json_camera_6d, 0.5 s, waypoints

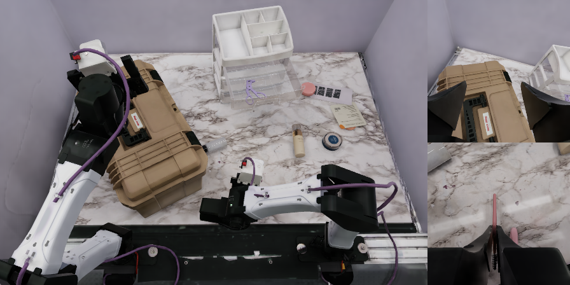R 97 137 950, 21 -45 87, 97 18 -15, 5. L -231 -164 741, -17 -82 55, 96 -25 -7, 87. Camera 952, 0 -49 -87
{"right": {"position": [0.097, 0.137, 0.950], "rotation": [0.091, -0.874, -0.477, 0.973, 0.181, -0.145], "gripper": 0.005}, "left": {"position": [-0.231, -0.164, 0.741], "rotation": [-0.198, -0.518, -0.832, 0.965, -0.253, -0.072], "gripper": 0.087}}

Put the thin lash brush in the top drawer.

{"right": {"position": [0.101, 0.125, 0.932], "rotation": [0.107, -0.847, -0.520, 0.970, 0.203, -0.132], "gripper": 0.000}, "left": {"position": [-0.231, -0.164, 0.741], "rotation": [-0.198, -0.518, -0.832, 0.965, -0.253, -0.072], "gripper": 0.087}}
